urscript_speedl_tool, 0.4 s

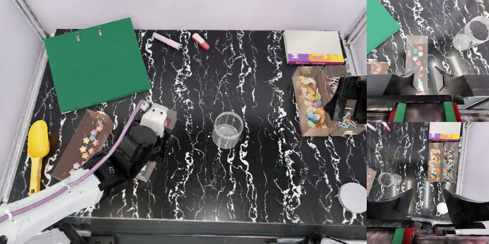R 376 605 315, -7 70 71, 100 7 3, 87. L -88 741 288, 31 58 75, 92 1 -39, 43. Camera 850, -2 91 42, 100 2 0

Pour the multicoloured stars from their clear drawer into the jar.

speedl(in_tool([0.000, 0.000, 0.000, 0.00, 0.00, 0.00]), a=5) # right
rq_move(0) # right
speedl(in_tool([0.003, 0.014, 0.029, -0.03, 0.10, -0.02]), a=5) # left
rq_move(131) # left
